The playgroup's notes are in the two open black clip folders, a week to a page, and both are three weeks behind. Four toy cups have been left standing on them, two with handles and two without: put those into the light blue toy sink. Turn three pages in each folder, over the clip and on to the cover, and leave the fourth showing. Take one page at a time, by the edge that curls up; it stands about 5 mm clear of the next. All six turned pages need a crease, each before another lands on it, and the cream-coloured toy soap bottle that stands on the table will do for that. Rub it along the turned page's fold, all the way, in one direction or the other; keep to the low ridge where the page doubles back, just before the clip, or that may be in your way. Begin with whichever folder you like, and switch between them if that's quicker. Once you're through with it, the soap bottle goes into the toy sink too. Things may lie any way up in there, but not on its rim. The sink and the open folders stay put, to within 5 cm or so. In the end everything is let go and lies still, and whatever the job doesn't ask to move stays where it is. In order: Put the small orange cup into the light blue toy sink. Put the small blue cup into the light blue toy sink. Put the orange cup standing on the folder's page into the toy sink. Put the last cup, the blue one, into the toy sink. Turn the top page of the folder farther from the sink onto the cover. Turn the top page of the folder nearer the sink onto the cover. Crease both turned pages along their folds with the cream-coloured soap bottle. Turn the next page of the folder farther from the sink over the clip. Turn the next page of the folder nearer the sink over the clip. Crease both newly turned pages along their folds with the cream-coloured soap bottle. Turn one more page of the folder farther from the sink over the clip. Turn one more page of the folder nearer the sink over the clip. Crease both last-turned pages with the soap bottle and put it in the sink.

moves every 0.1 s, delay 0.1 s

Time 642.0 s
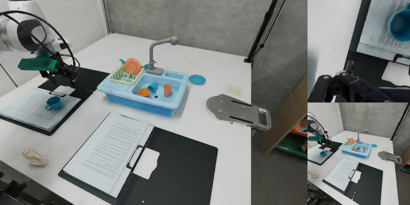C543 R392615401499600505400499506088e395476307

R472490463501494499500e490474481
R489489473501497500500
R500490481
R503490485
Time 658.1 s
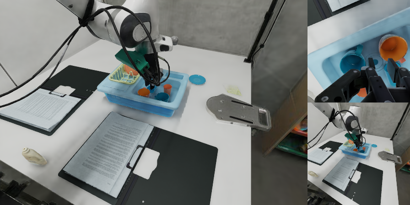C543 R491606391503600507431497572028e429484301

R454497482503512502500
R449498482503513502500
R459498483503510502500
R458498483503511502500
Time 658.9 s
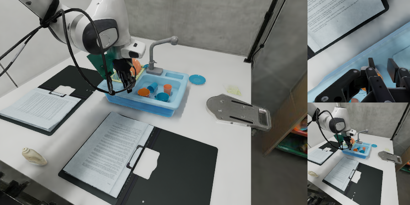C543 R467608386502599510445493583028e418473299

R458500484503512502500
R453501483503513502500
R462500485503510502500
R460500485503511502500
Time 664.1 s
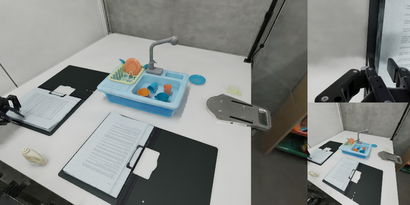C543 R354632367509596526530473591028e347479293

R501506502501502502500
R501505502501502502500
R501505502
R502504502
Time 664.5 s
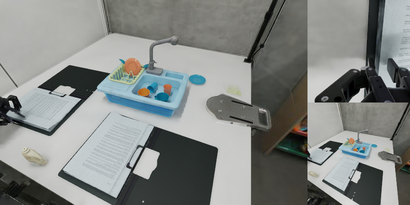C543 R354633367509596526531472591028e348480294

R501503501
hold
hold
hold
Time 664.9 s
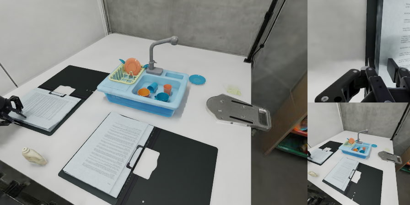C543 R354634368508596526533473590028e349480296

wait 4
R502499503
R502499506
R503500508
R504500509
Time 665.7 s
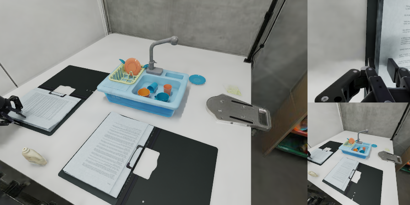C543 R354634369508596527532472590028e349481296

R505501508
R505502506
R504502505
R503502505
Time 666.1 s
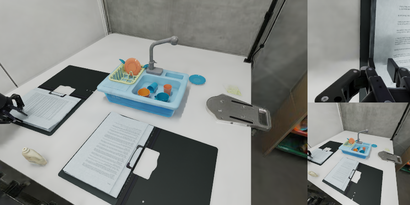C543 R354633371508596528532471590028e349481296

R503502504
R502502502
R503497503
R503493505
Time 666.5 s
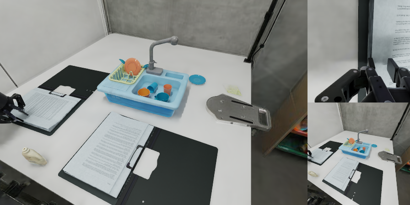C543 R355634371508596528532471590028e349481296

R504489508
R505484510
R505479512
R504476513
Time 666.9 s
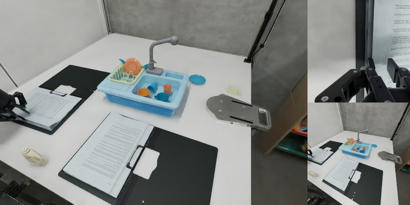C543 R356632374509596528533471590028e349481296

R503474513498500500472
R503474512497499500472
R501480506497499500475
R499486501497500500485
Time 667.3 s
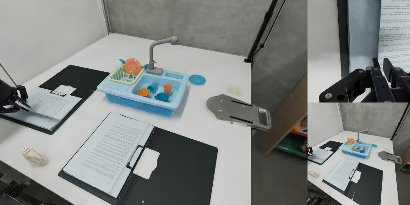C543 R358626380509595528533470590005e349479295

R498491496497500500495
R498494495
R498494495
R498494495
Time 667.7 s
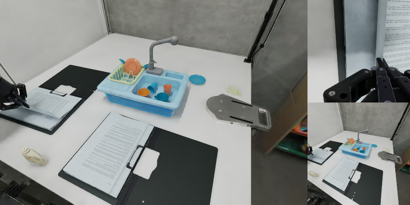C543 R358625380509596528532471590002e349478294

R498495495
R498496495
R498497495
R499498495
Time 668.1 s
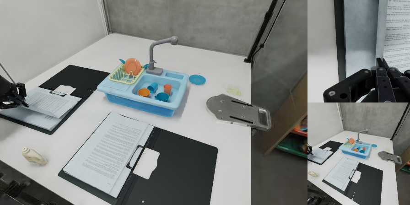C543 R358624380509596526532472590002e348477293

R500499495
R501500496
R501501497
R502501498
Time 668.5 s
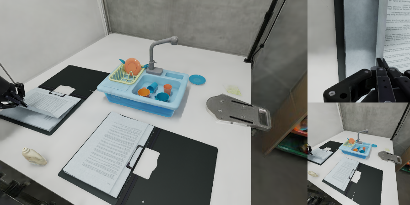C543 R357624379509596526532473591001e348477292

R502501499
hold
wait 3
R502479508499500501498
R503458516498499501498
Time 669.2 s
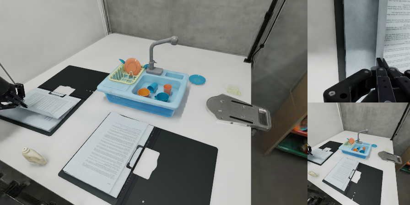C543 R358624379509596526532473591001e349476292

R506442528496499502498
R507432537494499503498
R508439547493499504498
R509448556492499504498
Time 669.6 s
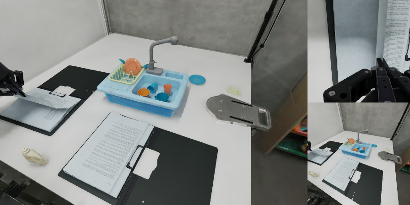C543 R360609385507598520532479592001e351470289

R509465559493499503498
R508478561494499502498
R505490551496498500498
R504499552497498499498
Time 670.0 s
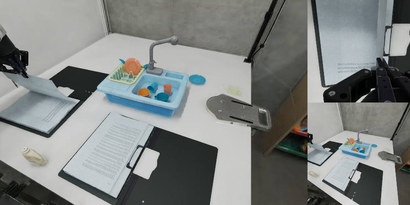C543 R364596397502599512534488593001e357468291

R503504554497498499498
R504508558498497500498
R505510562498497500498
R505515563499497500498
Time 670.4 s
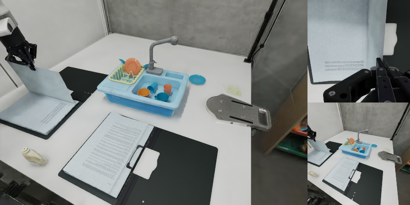C543 R368594407502600508534492594001e360474297

R505519563500497500498
R504523560500497499498
R504525557501497499498
R503525548501497499498
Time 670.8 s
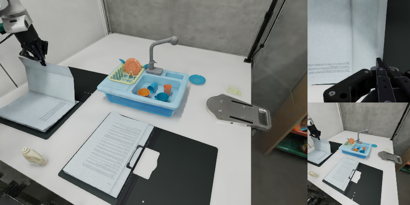C543 R372596420501600505534494594001e364484306

R503525541502497499498
R502524535502497499498
R502522531502497500498
R499518525
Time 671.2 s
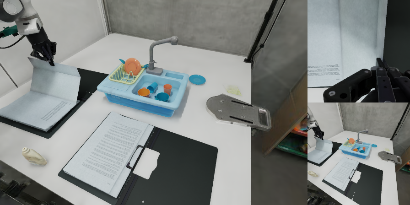C543 R376601428502600505534494594001e367494312

R496514520
R493510517501498500514
R491508514501498500510
R491508513501498500508
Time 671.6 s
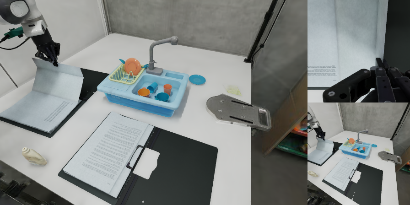C543 R377603430502600506534494594008e369498314

R491509511
R491509510
R492505510
R493498510
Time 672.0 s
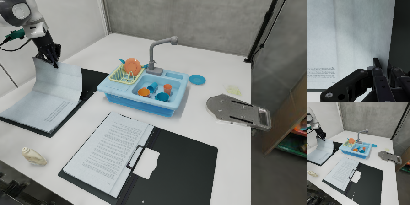C543 R377607431502600505533495594011e370501315

R494493508
R497492505
R499494501
R500497499
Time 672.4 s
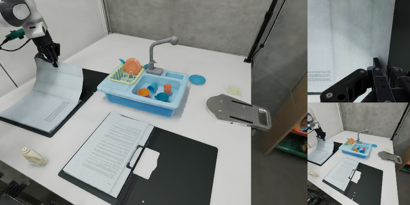C543 R375605434502600507532493595011e370503315

R500499497
R501477498500500500516
R501454500500499500516
R509456487498493500513
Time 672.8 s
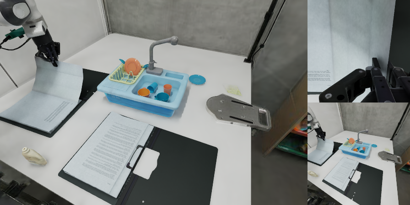C543 R375602435502600507531492595024e371501315

R518466472496488499500
R521483465496486499500
R524501455495484498500
R524510449495482498500
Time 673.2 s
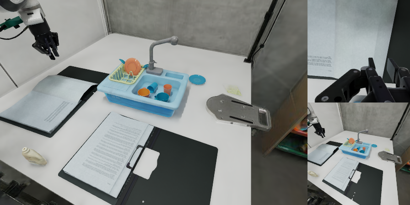C543 R379594432502600505523494597027e371494313

R520512450496482498500
R519512448496481499500
R519510446496480499500
R518508448497481499500
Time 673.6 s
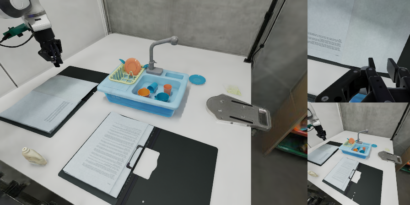C543 R387598421504600500506499600027e372488310

R520507447497480499500
R520507446497479499500
R519506448497480499500
R520507447497480499500
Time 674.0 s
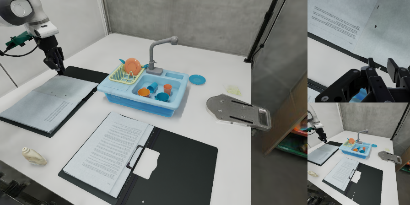C543 R394602410506600497488504599027e372481307

R520507446497480499500
R519507448497481499500
R520507448497481499500
R521507447497480499500
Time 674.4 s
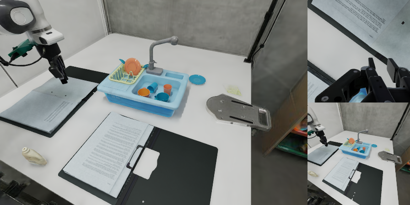C543 R400606399509599493470509595027e373476305

R520507450497481499500
R521507449497480500500
R522507448497480500500
R521506450498481500500
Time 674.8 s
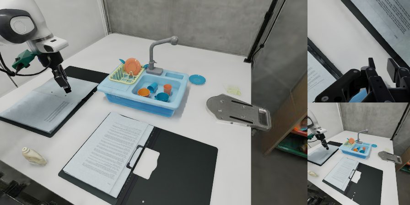C543 R407610387513599491454514588027e375473303

R522506449497481500500
R522506449497480500500
R520506451497481500500
R520506450498480500500
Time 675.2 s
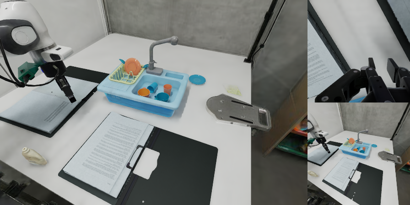C543 R414614376517598489439519577027e377470301

R521506449498480500500
R519505451498481500500
R520505450497480501500
R521505449497480500500
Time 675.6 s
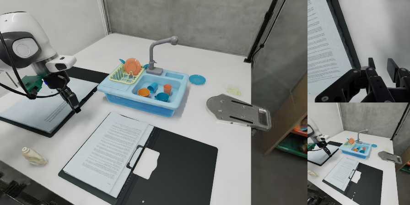C543 R421618365521597488427523564027e379468300

R520505452497481500500
R520509452497481500500
R519511455498482500500
R518510460498484500500
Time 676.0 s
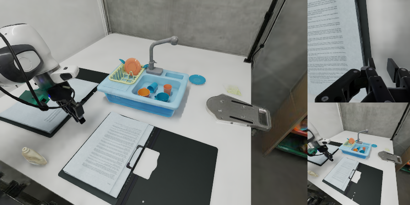C543 R427622354524596487417527549027e382467300

R513514469499489501500
R509517478500493501500
R506519485501495500500
R505516489501496500500
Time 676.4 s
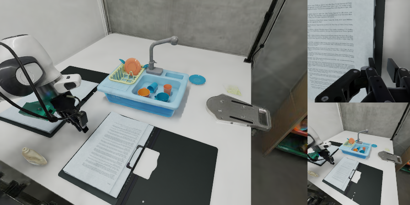C543 R431626347524596488413527541027e384468301

R505514490501497500500
R506512491
R507510493
R507508494
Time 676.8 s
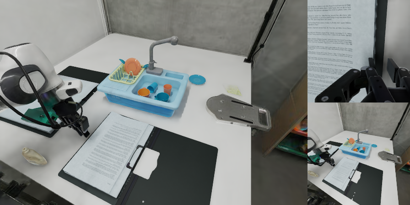C543 R431631345524596488412527540027e385471303

R508508495
R508508495
R508509495
R508507495
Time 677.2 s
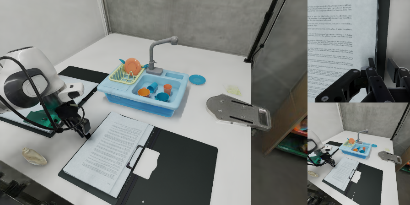C543 R432633345524596488412527540027e385473304

R507505496
R505502496
R504501497
R504500496
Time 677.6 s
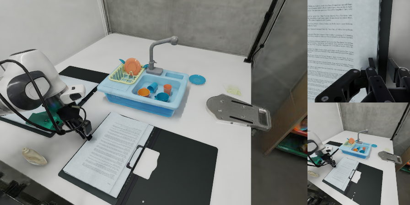C543 R433634345524596488412527540027e386474305

R504500496
R504500495
R503500494
R502499495
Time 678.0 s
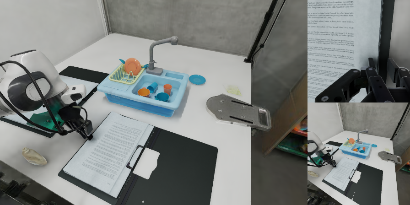C543 R433635345524596489412527539027e386474306

R500498496
R500498498
R500498499
R500497500
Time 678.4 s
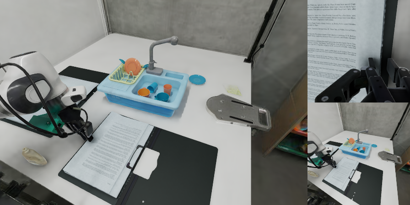C543 R434635344524596489412527538027e387474306

R499497500
R499497500
R499497500
R499498500
R499498500
R499498500
R499498500
hold
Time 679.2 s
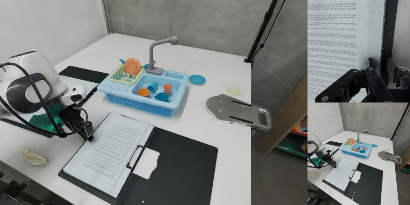C543 R434635344525596490412527539027e386474306

hold
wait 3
R504500501
R508500502
R510500503
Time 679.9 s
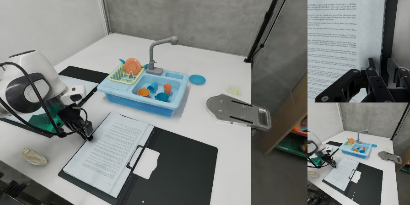C543 R434634344525596490412527539027e386474305

R511501504
R510502505
R510502506
R510502507
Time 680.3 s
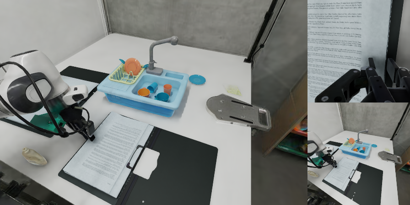C543 R436634344525596490412527539027e387474305

R510502507
R508503507
R506503506
R507500504
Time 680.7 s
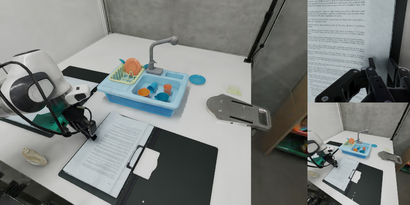C543 R438633344525596490412527539027e388474305

R509497503
R511493502
R513488501
R515484498
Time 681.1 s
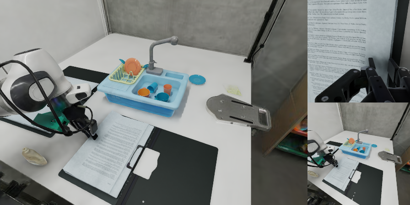C543 R439632344525596490412527539027e388473305

R516481496
R516480493499499501472
R516479491499499501472
R511485493499499501476
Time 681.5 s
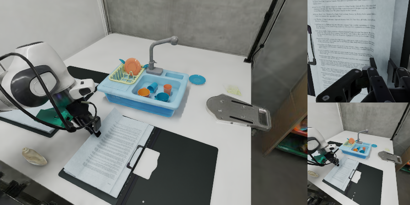C543 R444627344526596490412527539014e390470302

R506491495499499501486
R502496497499499501495
R501499497
R501500497
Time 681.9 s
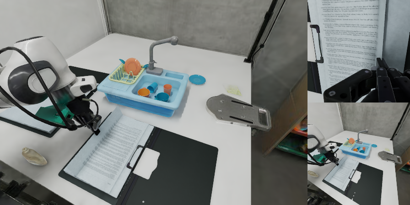C543 R445624343525596491412527539001e391467300

R501501497
R501501497
R501501498
hold
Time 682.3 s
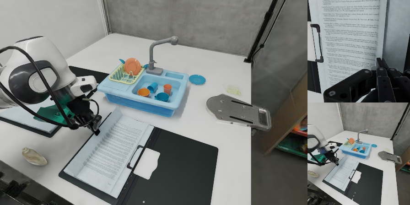C543 R446624343525596490411527538001e391467300

hold
hold
hold
hold
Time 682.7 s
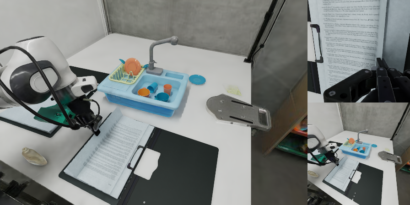C543 R446624342525596490411527538001e392467300

hold
R506479495500501501499
R513458490501500503499
R524441485502500505499
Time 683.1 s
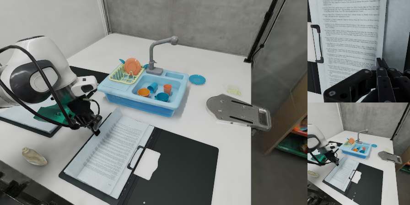C543 R447622342524596489412527538001e394464297

R534430481503499507499
R544434478504499509499
R549441479505498510499
R547457481506498509499
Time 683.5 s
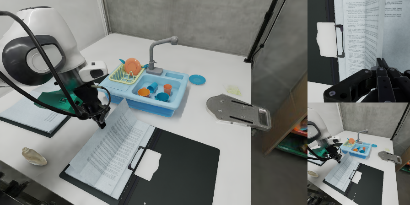C543 R458606337519598490411521540001e400454286

R543472485505498508499
R528485492504498506499
R527495496503498506498
R530499498503497505498
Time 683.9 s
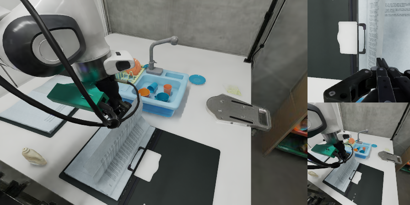C543 R472596330512599494410513541001e408449275

R537503497502497505498
R544506495502497504498
R546512496502497503499
R547518497501497501499
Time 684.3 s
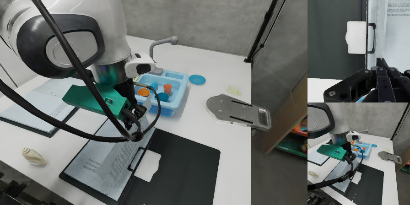C543 R483594325506600497409507542001e414450273

R543523498
R540526499
R532526500
R526526500
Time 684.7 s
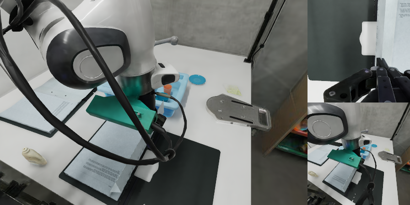C543 R494598321505600497409506541001e420453275

R521524499
R518524497
R514520499
R510517502
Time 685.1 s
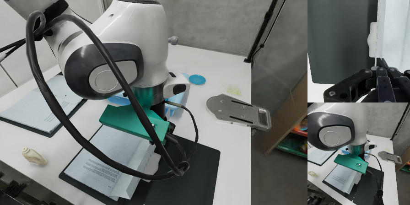C543 R498602318505600497409506541001e423455277

R506514505501498499514
R505512507501498499511
R504511508501498499508
R505509508501497499500
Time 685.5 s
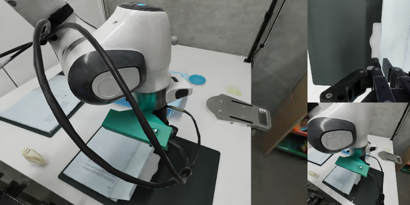C543 R498603317505600496409506541012e424457278

R507507508501498498500
R507505507
R505503505
R502501503
